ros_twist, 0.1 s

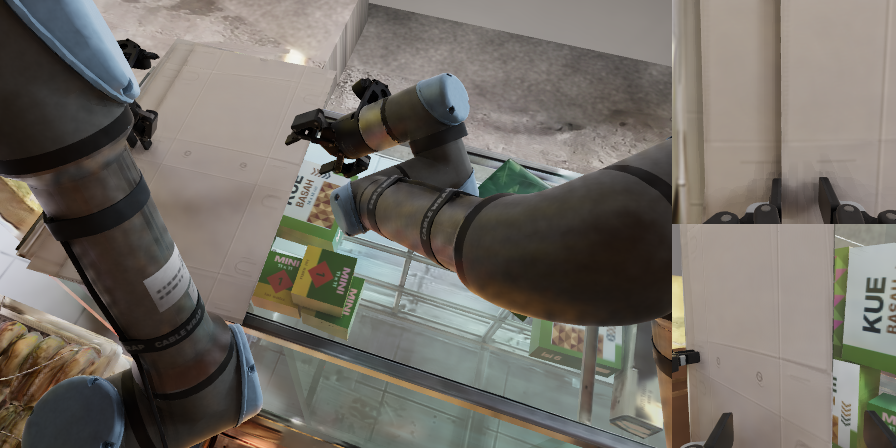R 546 247 72, -4 74 -67, 4 -67 -74, 88. L 507 586 27, 1 -6 -100, 6 -100 6, 29. Camera 5 -2 811, 49 17 -86, 32 -95 0

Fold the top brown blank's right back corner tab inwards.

right_twist: {linear: {x: 0.000, y: 0.000, z: 0.000}, angular: {x: 0.00, y: 0.00, z: 0.00}}
right_gripper: {position: 0.088}
left_twist: {linear: {x: 0.000, y: 0.000, z: 0.000}, angular: {x: 0.00, y: 0.00, z: 0.00}}
left_gripper: {position: 0.030}
